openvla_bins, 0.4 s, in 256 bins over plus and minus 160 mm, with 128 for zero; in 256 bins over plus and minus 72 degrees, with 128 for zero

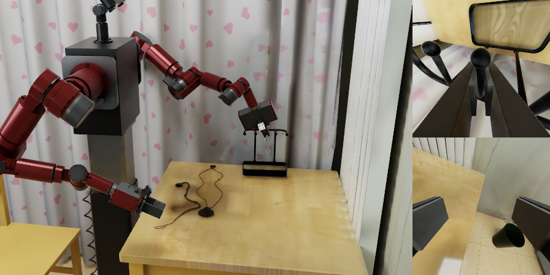R -146 224 1459, 91 41 2, 0 6 -100, 78. L 264 -20 2077, 41 73 55, -91 33 24, 6. Camera 883, 0 -94 -34

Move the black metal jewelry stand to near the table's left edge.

128 128 128 128 128 128 254 128 131 130 128 128 128 0
